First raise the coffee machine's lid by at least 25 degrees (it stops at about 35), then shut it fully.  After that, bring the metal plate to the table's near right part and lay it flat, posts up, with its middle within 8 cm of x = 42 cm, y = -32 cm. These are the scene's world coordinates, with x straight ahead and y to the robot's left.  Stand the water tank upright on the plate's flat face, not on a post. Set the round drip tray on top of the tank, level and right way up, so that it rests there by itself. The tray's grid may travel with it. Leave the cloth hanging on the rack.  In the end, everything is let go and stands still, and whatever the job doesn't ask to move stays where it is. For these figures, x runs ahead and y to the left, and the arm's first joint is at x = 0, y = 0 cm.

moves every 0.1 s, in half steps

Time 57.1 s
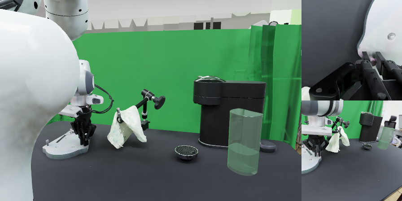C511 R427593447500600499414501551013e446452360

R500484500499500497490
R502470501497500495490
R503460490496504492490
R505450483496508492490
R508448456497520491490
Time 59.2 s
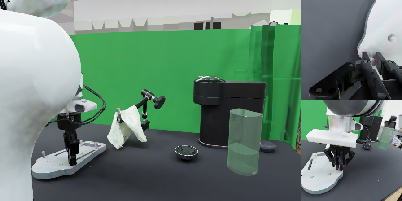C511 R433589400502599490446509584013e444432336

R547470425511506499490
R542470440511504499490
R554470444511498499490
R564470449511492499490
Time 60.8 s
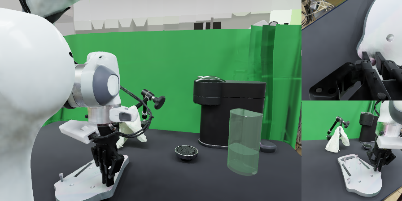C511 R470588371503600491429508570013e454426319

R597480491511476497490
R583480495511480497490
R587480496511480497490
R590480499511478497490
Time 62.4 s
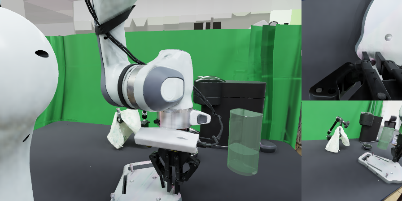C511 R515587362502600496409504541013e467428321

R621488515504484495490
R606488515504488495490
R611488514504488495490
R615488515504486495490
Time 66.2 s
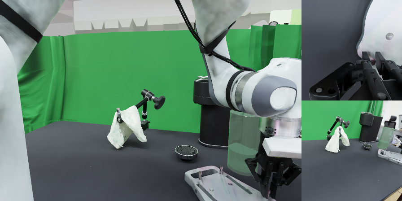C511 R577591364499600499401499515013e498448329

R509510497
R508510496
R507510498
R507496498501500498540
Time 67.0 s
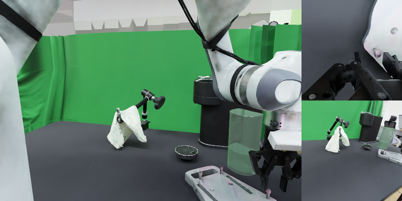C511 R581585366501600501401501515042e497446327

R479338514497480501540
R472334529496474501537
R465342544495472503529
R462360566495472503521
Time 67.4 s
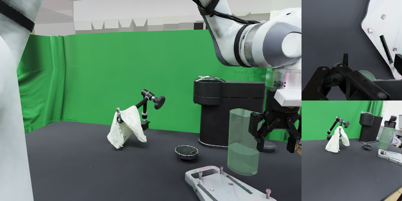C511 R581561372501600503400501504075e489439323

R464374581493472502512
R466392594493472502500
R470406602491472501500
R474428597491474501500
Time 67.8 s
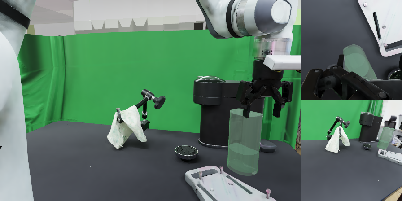C511 R578544388500600503400500491083e485437324

R480446588492478499500
R487462582492480499500
R492482552492486499500
R495490555491486501500
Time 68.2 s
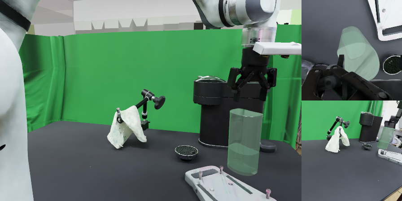C511 R576537401500600504402501482083e485439328

R493494561489484501500
R492494571490482499500
R493496563490486499500
R492508552492488499500
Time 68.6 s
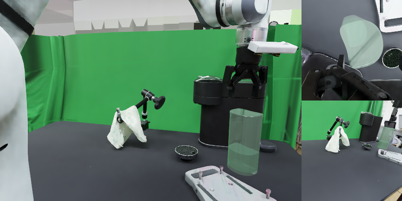C511 R575536412499600503403500475083e488443332

R496518539492490499500
R497524529492490498500
R497524522490490497500
R494520519490492497500
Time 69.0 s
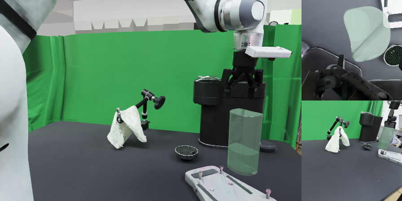C511 R575539417499600503404500471083e490446336

R493516517492492498500
R493512515492492498500
R494510513492494498500
R494510511492494498500
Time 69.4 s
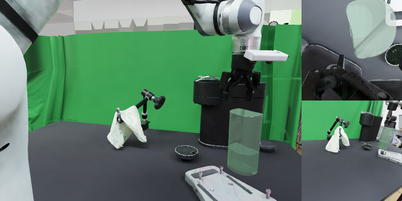C511 R575541420499600503405500469083e491448338

R493510510492494498500
R492506506492494498500
R491504501492496498500
R492500498492496498500
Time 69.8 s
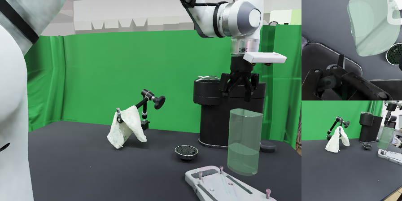C511 R575543421498600503405500467083e492449339

R493498496492498498500
R491498495490498497500
R491498495490498497500
R491498495492498498500
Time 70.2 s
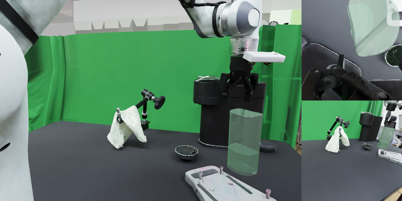C511 R575543421499600501406499466083e492450339

R495500496
R499500496
R502500494
R501498496
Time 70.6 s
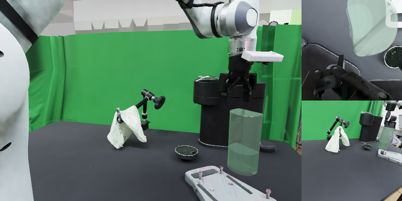C511 R574543421500600500406499465083e491450339

hold
hold
hold
hold
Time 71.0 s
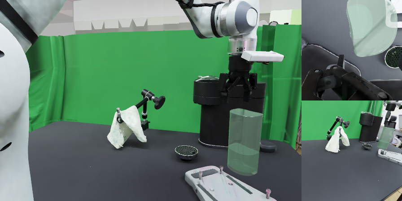C511 R574543421500600499406499466083e491450339

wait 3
R497502497500492500500
R494506494500482500500
R490508491502472501500
R487510489502466501500
R490518493504474499500
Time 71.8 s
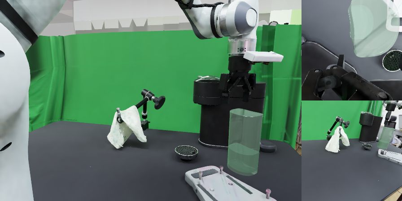C511 R574543420500600499409499458083e491450339

R492524498505482497500
R496536499507488498500
R498546499507490498500
R499552489505492497500
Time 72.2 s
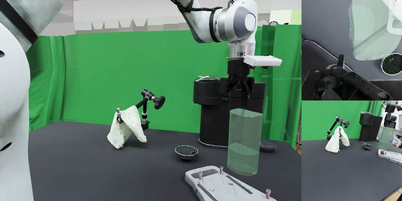C511 R574547420500600499411500454083e491450339

R504554482505492497500
R507548471504494499500
R510538463504494499500
R509526465504494499500
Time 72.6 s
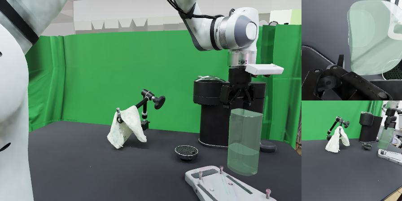C511 R575553416500600498411499454083e492450339

R508518469506494500500
R505510472506494500500
R504506474506494500500
R502504475506494500500
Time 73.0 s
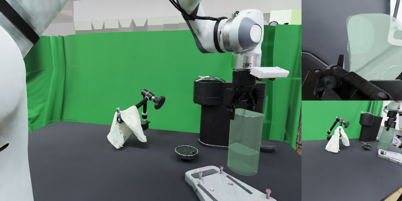C511 R576555413500600498411499454083e493450338

R502502475506494500500
R502502475506494500500
R501500477506494500500
R499500483506494500500
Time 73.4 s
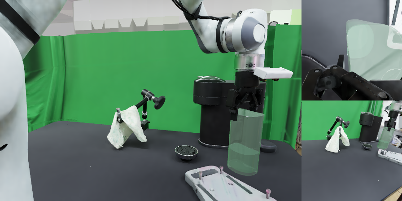C511 R577555410500600497411498454083e493450337

R497500489506494500500
R494500492506494500500
R494500494506494500500
R494500494506494500500
R494500494506494500500
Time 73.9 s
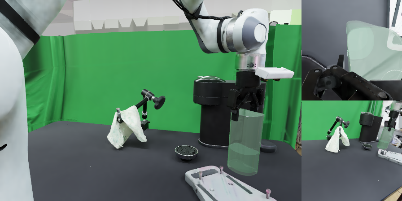C511 R578555410500600498412499453083e493449337

R494500494506496500500
R493500496
R492500499
R493500502
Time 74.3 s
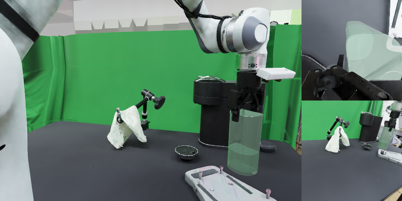C511 R577555408500600500413500451083e493448335

R496500505
R498502506
R501502504
hold
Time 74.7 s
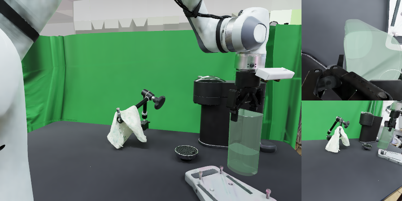C511 R577555409500600500413500451083e493447335

hold
R504502501
R504502501
R504502501
R504502501
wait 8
R504498501
hold
hold
hold
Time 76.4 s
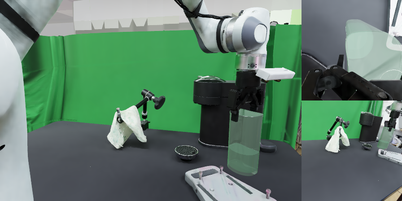C511 R577555409500600501413500452083e493448335

hold
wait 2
R498500499498500499460
R498500499498500499460
R498500499498500499460
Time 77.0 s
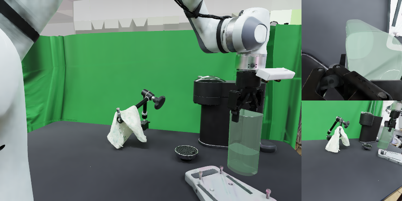C511 R577555409500600501413500452078e493448335

R498500499498500499460
R498500499498500499460
R498500499498500499460
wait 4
R498488499
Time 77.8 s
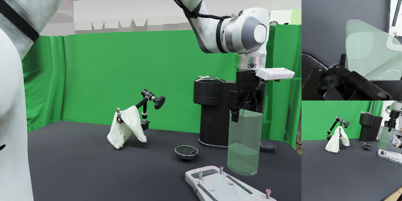C511 R577555409500600500413500451078e493448335

R498476499
R499448497
R503420499
R504424499
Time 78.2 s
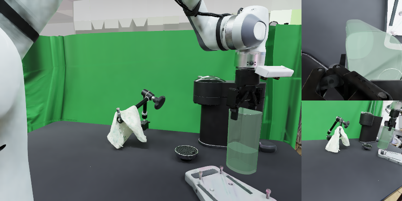C511 R576552409499600499413499451078e492448335

R505434497
R504450495
R500464494
R500470494
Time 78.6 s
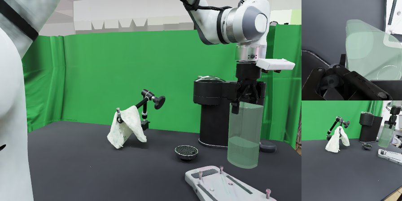C511 R577548410499600499413499451078e492446335

R500474494
R500478494
R499488496
R499496496
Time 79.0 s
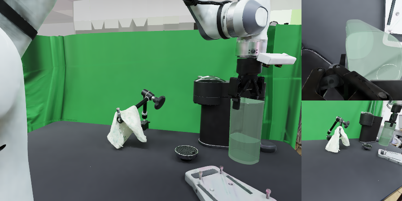C511 R577544409500600500413500452078e491445334

R499504497
R499508497
R499508497
R499506497
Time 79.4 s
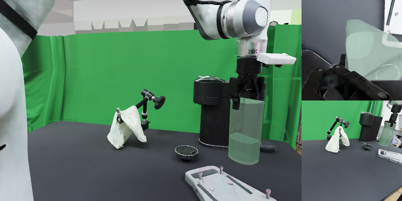C511 R577545409500600499413500452078e491445334

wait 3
R501500504
R501500504
R497488497
R491478489503498499490
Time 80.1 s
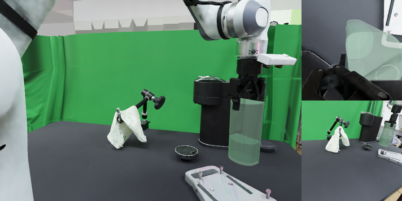C511 R577545408500600499412499452078e490445333

R477466466503496499490
R463456444502494501490
R457456438502492501490
R448460427502490501490
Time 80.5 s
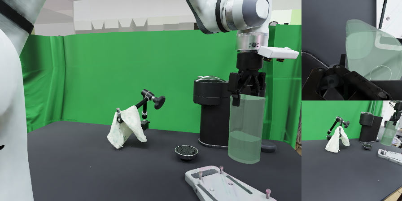C511 R574540402500600499413499451078e486440329

R441466421502490501490
R437474419503490499490
R437480415503490499490
R435484414503488499490
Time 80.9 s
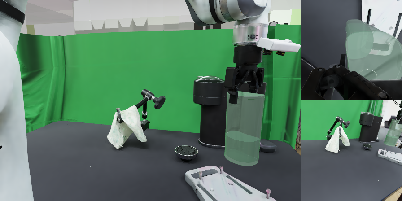C511 R567536393499600499414499449078e479433322

R437488415503488499490
R437496413504488499490
R440504412504490499490
R443508415505490497490
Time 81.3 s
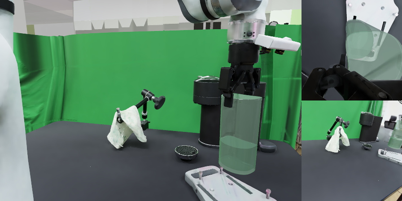C511 R558536379499600498416498446078e470427314

R453528430505490497490
R465540451505492497490
R475546467504492499490
R484544478504494499490
